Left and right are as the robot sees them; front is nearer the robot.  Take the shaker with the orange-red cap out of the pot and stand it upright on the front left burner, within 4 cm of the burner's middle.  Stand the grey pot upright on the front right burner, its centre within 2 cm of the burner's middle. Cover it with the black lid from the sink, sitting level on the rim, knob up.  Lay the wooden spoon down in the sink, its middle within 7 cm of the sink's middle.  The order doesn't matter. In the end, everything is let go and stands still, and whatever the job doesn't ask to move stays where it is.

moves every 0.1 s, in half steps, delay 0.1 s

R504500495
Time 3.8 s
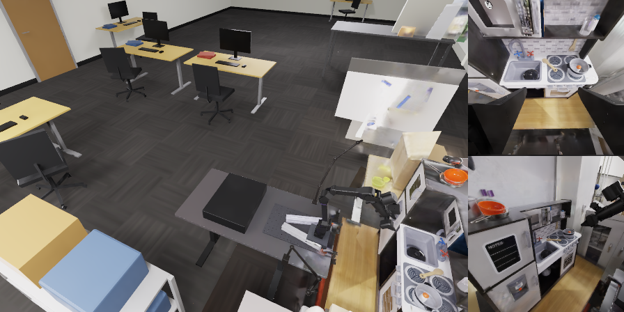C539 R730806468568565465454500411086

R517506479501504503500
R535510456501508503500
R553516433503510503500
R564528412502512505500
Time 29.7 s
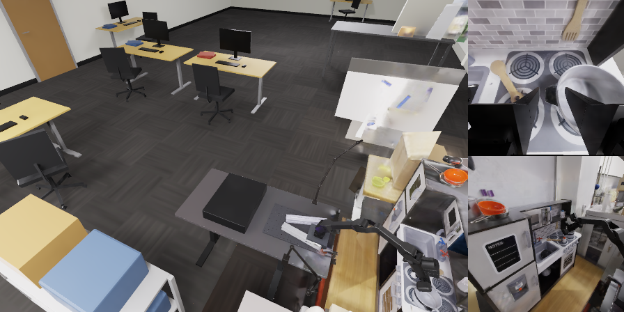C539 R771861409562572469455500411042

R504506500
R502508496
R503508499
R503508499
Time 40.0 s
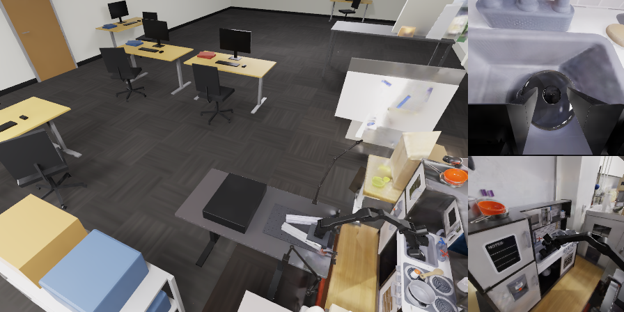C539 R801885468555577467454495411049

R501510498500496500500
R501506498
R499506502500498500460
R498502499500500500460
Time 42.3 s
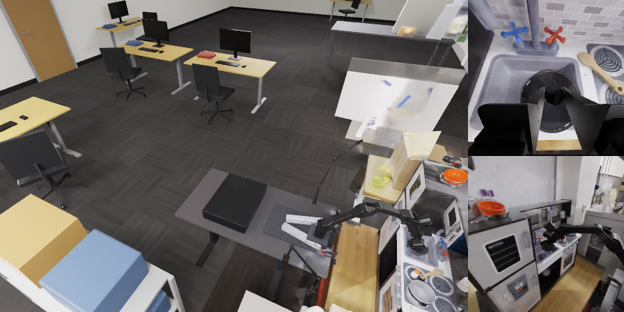C539 R795861471555578469457494410026

hold
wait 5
R495496481500502500490
R479482431500508500490
R453464366500516500490
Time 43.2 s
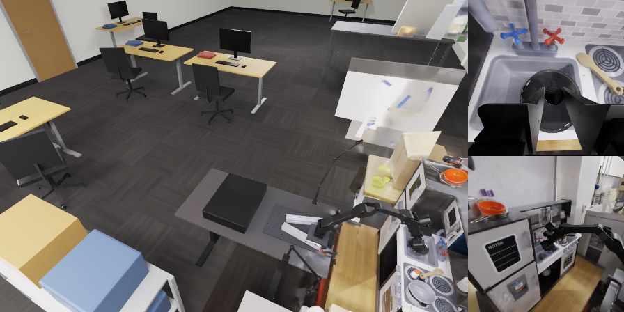C539 R794860468555577468456494411026

R426450318500522500490
R399442298499524497490
R379440305497524497490
R375444330496524498490
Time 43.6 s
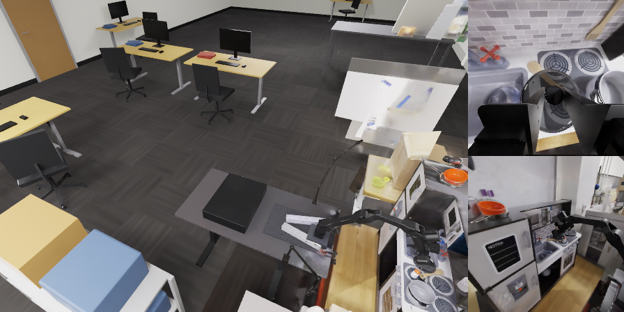C539 R778850432550577460442495419026

R393454372496518498490
R430470424498510499490
R473490472
R497496497
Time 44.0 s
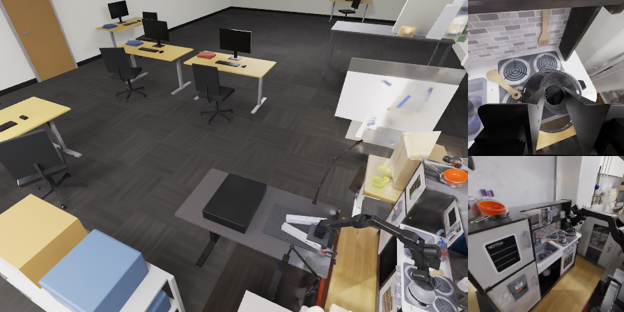C539 R759842408545576453433494426026

R503500503
hold
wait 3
R498520478
R491554438
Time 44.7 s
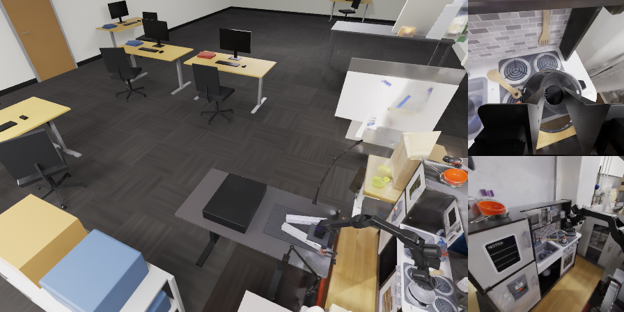C539 R760843409546576453434494425026

R487560426
R490534457
R499504493
R505494504
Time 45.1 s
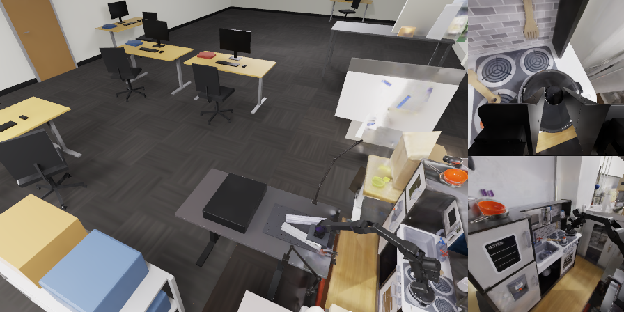C539 R757852398545576454433494426026

hold
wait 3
R500502500
R500506500
R500508500502500501490
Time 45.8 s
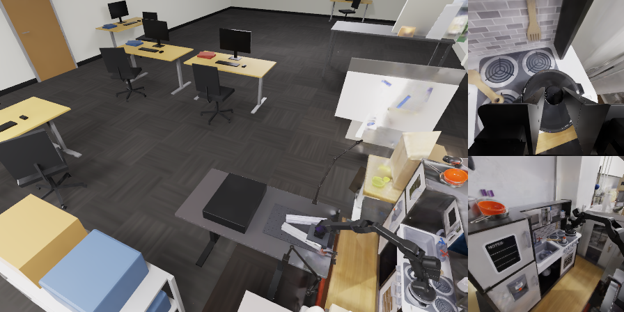C539 R758852399546576454434494425026

R500508500
R500508500
R500510500
hold
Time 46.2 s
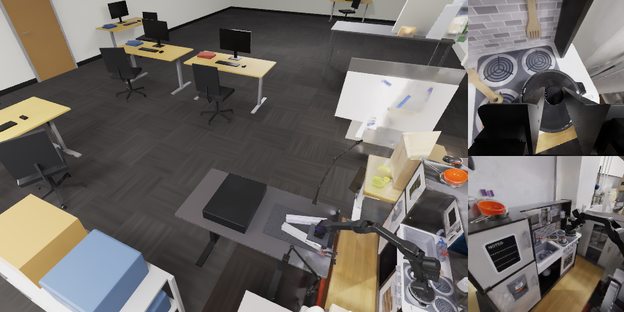C539 R758853399545576454434495425026

hold
hold
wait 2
R500500500499500502515
R499502497501500503515
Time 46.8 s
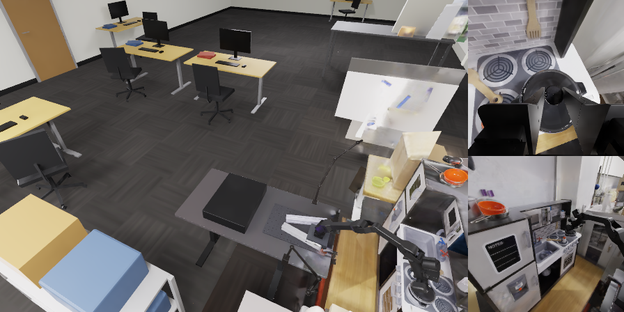C539 R758854399545576454434495425026

R500500500500500500515
hold
hold
hold
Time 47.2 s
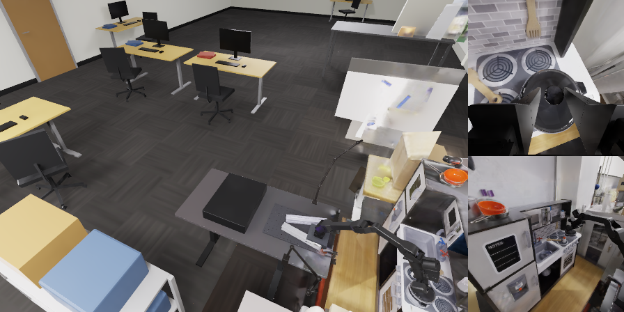C539 R758854399545576454434495425039

hold
hold
R497488503
R493480506
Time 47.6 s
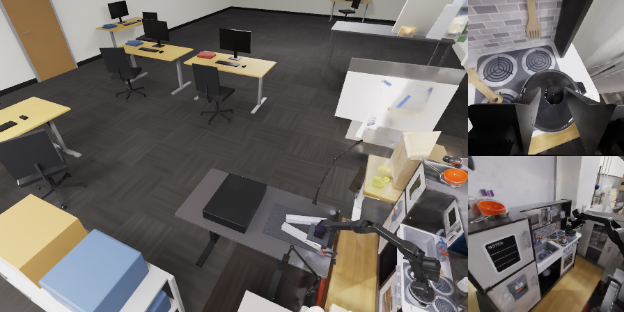C539 R758853399545577454434495425039

R492472508
R496480505
R497480501497500497500
R499474502494500493500
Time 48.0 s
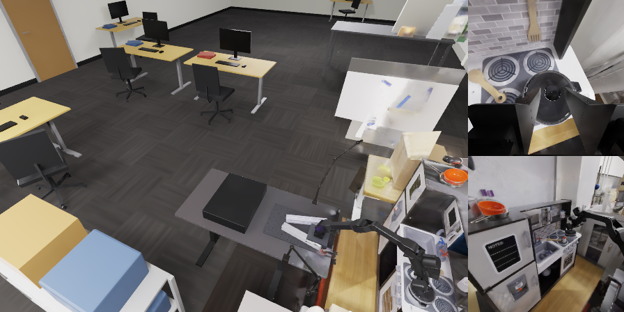C539 R757849400546576454434494425039

R499472502494500493500
R500482500
R500496500
hold
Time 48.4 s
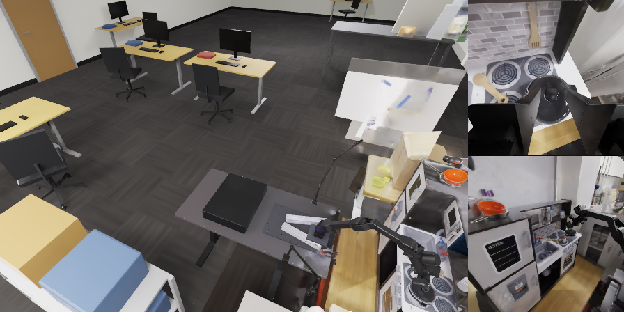C539 R757845400548573452433494426039

hold
hold
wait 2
R518506509500490500500
R564526539499468497500
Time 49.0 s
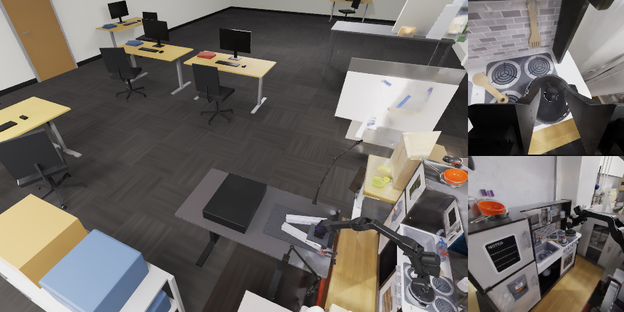C539 R757845400548573452434495425039

R613544577499440493500
R644558613500420489500
R640558629499418487500
R611546619497430486500
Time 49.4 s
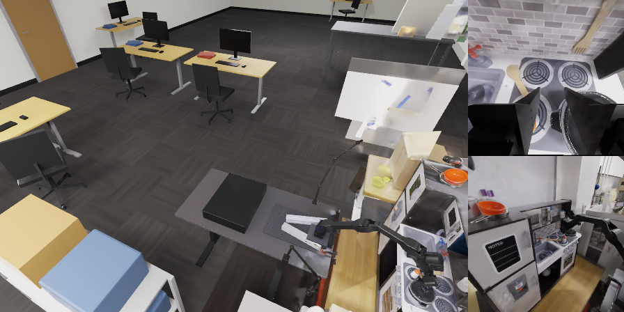C539 R779854417568570477470498405039

R568528582496454488500
R527512535498480495500
R503504503
hold
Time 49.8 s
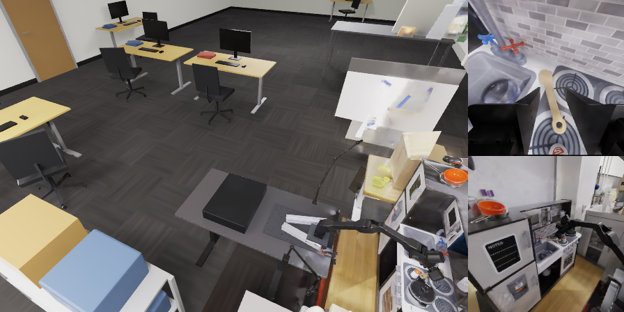C539 R791860431576565497497498400039

hold
hold
hold
R504512500
R504522500501500503500
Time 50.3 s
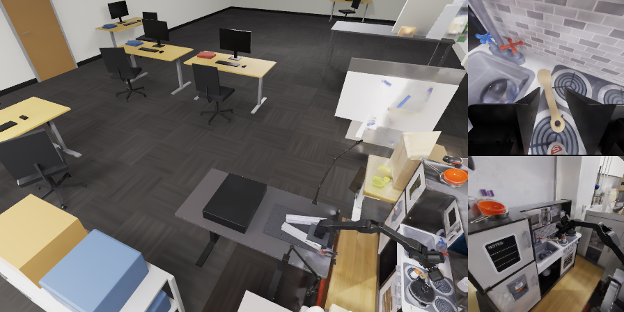C539 R790860431576565496497498400039

R506526500
R506526500
R507522499
R504522500
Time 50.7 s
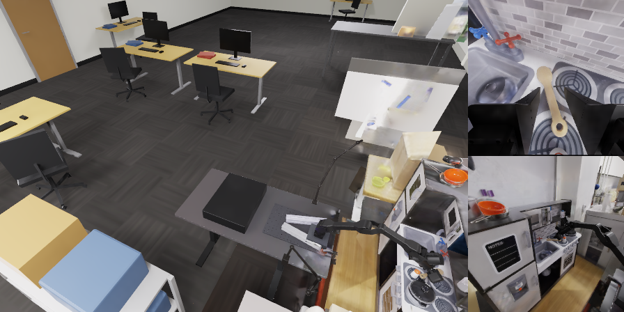C539 R791864431575566497497498400039

R503520499
R503518499501500503500
R503518499
R504512500
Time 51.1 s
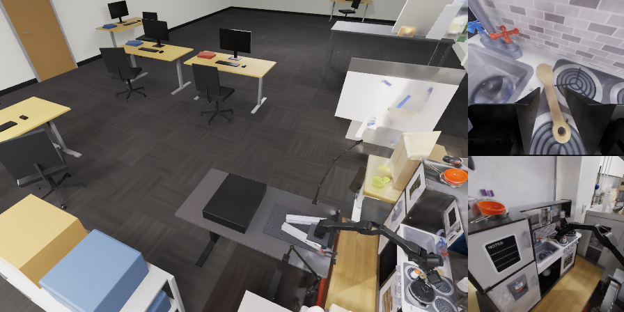C539 R792868431575566497497499400039

R505512498
R506512500
R506512502
R504510500
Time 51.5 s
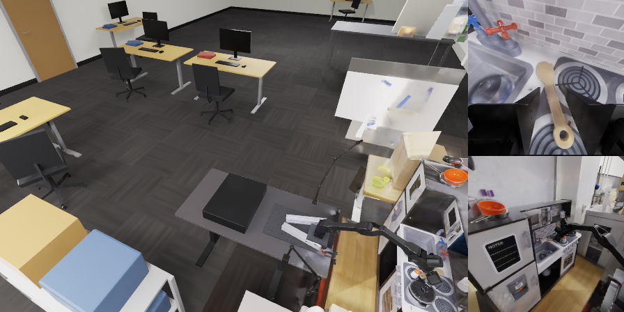C539 R793870431575567497497499400039

R504508500
R504508500
R504510500
R504510500
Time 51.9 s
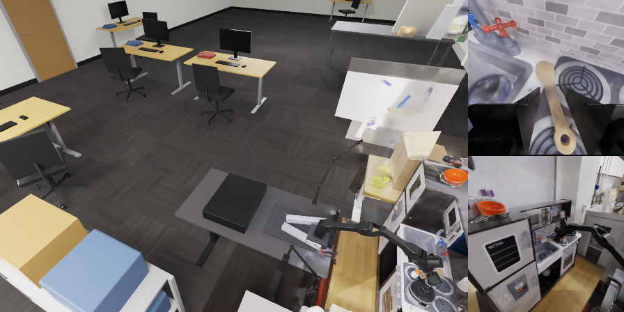C539 R794872431575567497497499400039

R504508500
R504508500
R504506500
R504510500
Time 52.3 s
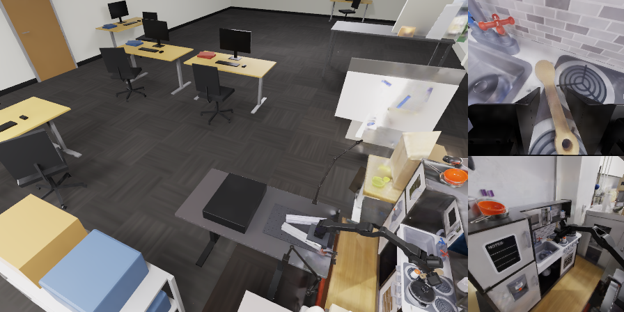C539 R794873431575567497497499400039

R504508500
R502504501500500500461
R500500500500500500461
R500500500500500500476
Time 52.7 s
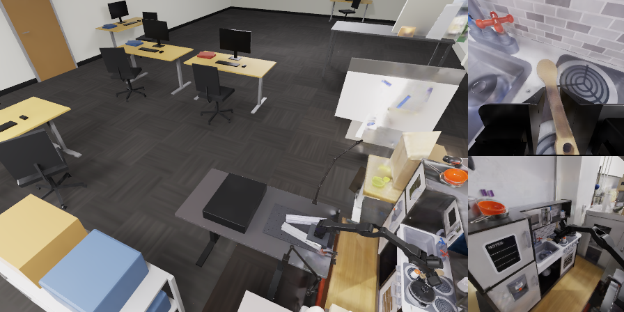C539 R795874431575566497497499400021

R500502500500500500483
R500500500500500500483
R500502500500500500483
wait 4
R497494503
R487480516
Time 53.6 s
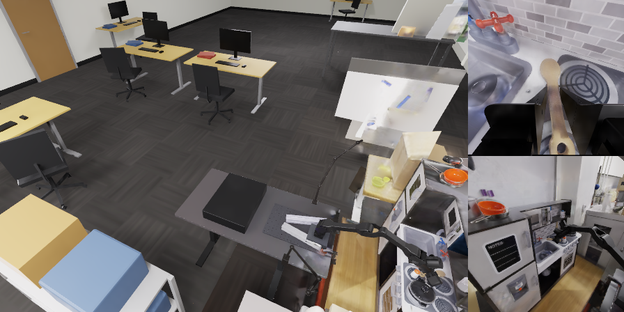C539 R795874431575566497497499400018

R474468531
R461462542
R454462548499500497490
R457470543
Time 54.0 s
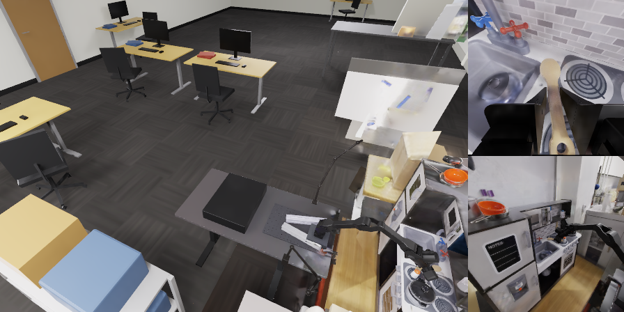C539 R789868437575567497497499400018

R471482529
R488492513
hold
hold
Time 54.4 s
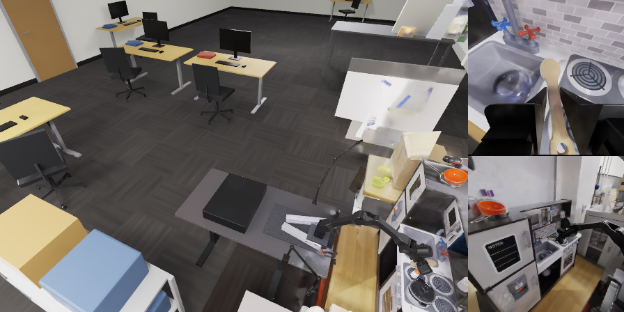C539 R784865442575566497497498400018

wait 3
R515502521504496502490
R546518577510484506490
R576534646514470514490
R583544692516462519490
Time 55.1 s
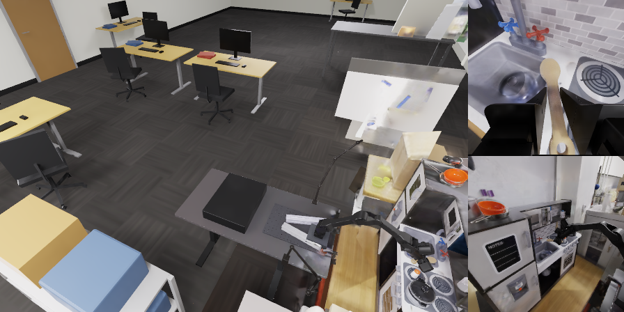C539 R790867451573568504504502400018

R566544687513466521490
R536528627509478515490
R513510553504492506490
R501502507
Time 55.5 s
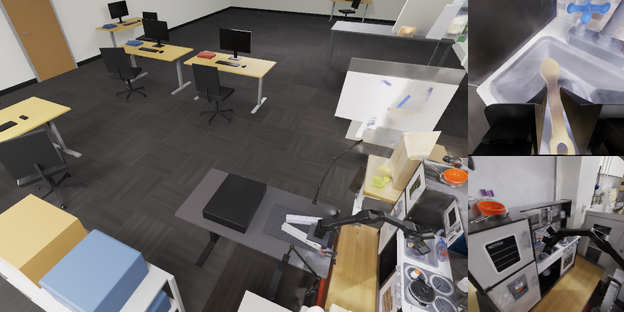C539 R801874483562575524523512403018

hold
hold
hold
hold
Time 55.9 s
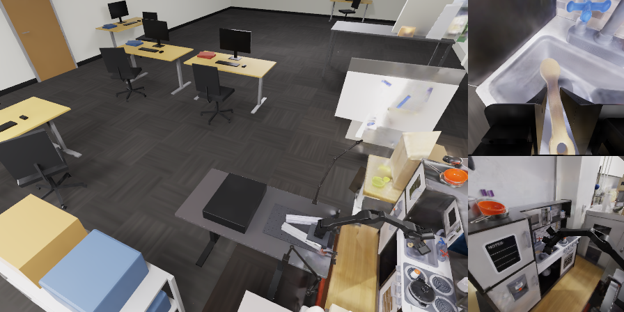C539 R801874482562575523522512403018

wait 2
R505510498
R509520495500498500490
R510520496
R510520496
R510514496499498502490
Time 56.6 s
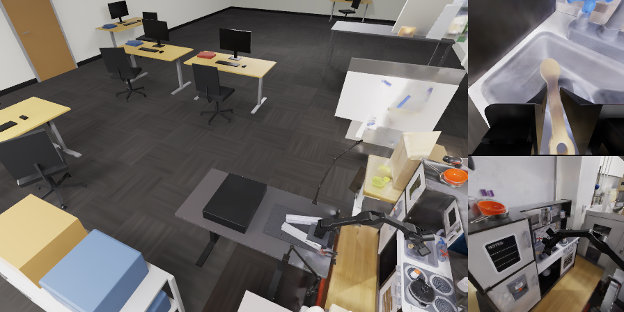C539 R802878481562575524523512403018

R510516497
R507516499
R507512499
R507512499
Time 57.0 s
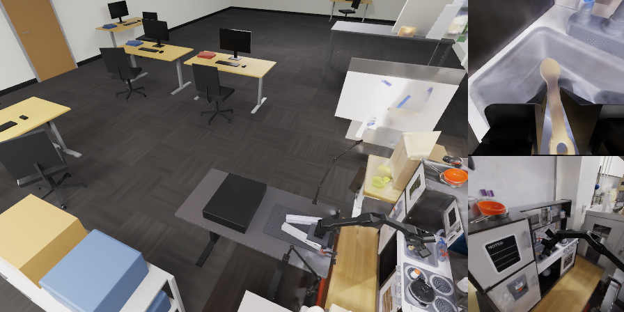C539 R804880481561576524523512404018

R508508497
R505508498
R507506499
R504506500
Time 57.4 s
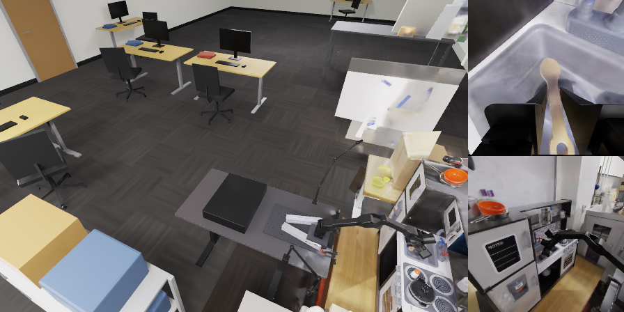C539 R805882481561576524523512404018

R502506501
R501506498
R502510501499498502490
R502508501
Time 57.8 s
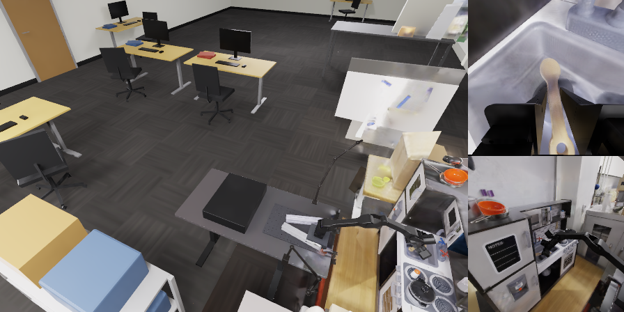C539 R805884480561576524523512404018

R502506501
R502510501
R502512501
R500510500
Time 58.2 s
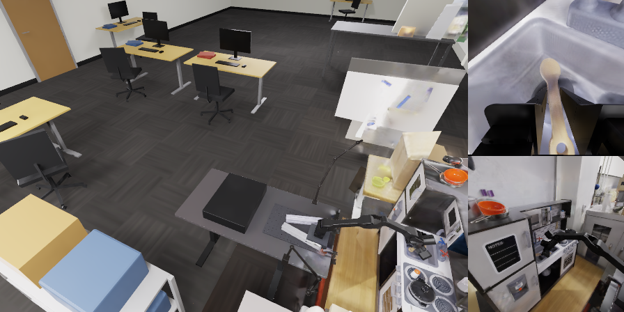C539 R805885480560576524524512404018

R500508500499500502490
R503508499
hold
hold
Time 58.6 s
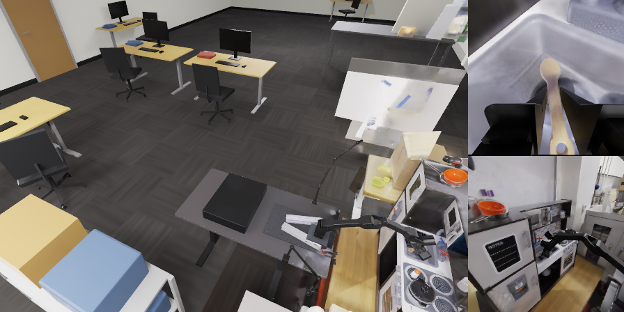C539 R806886480560576524524512404018

hold
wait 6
R498500499500500500515
R498502499500500500515
R499500502500500500514
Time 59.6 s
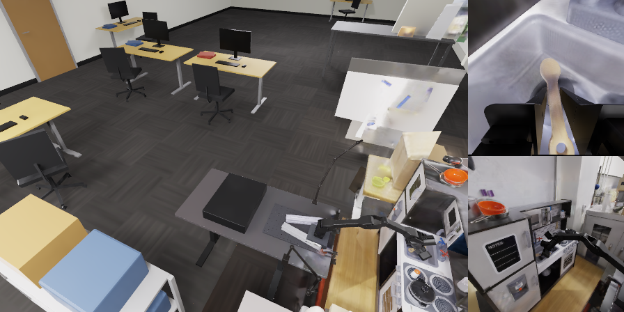C539 R806886480560576524524512404026

hold
hold
hold
hold
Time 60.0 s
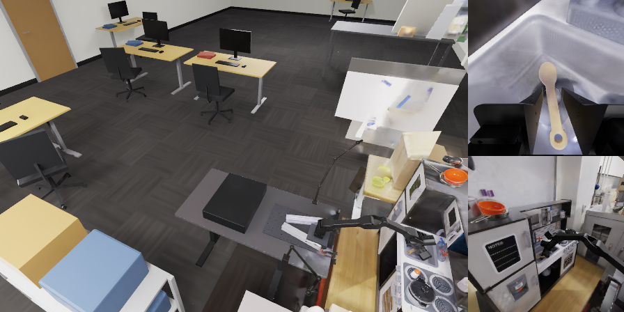C539 R806886480560576524524512404030

hold
R494490498500500500540
R490478498500500500540
R487472499500500500540
R491468496500500500520
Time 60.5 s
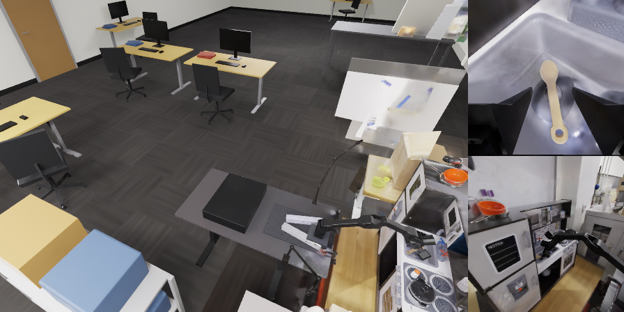C539 R804885480559577524524512404072

R490466498498500499508
R488466497
R492472499
R498482499
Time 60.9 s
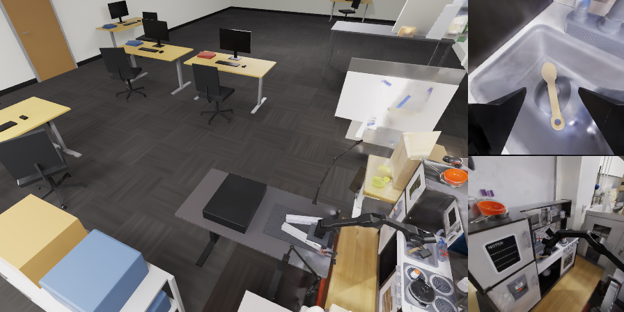C539 R802879480559577524524512404087

R500494500
R503494499
R501494498
R502494501
hold
R501496498
R500498500
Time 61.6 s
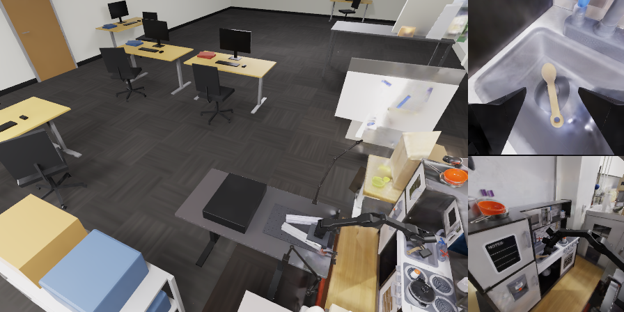C539 R802878479559577524524511403087

hold
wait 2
R497494497
R487476488500506500500
R476450479498514499500
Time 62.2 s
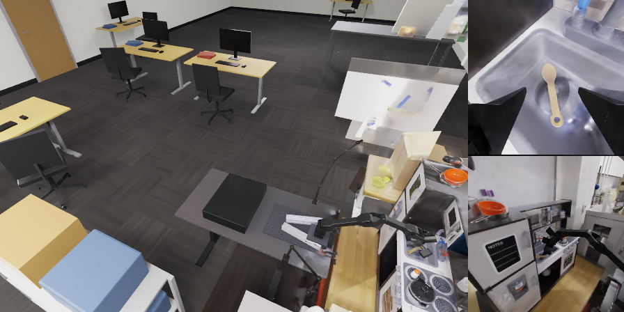C539 R801876479560577523523511403087

R459430472494522500500
R444416468494528498500
R428408464494532498500
R415406465495536496500
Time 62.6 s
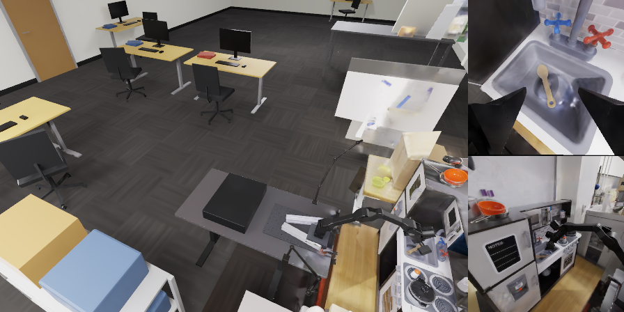C539 R791859473564577509506507400087

R405410468493538495500
R396418470494538493500
R391428475494538493500
R395440481494536493500
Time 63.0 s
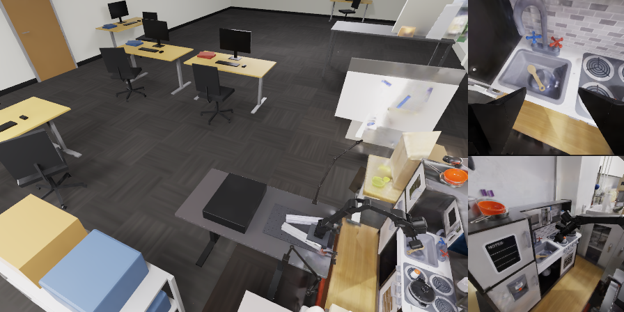C539 R771841467567574488480502402087

R403452484494532493500
R418468490499526493500
R438480494500520496500
R463490496499512497500
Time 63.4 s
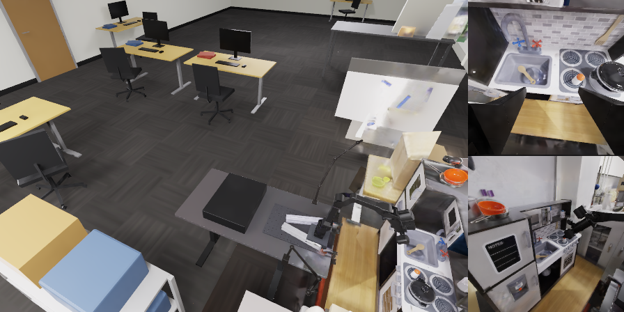C539 R755833464566570473462501408087

R484498498
R496502500
hold
hold
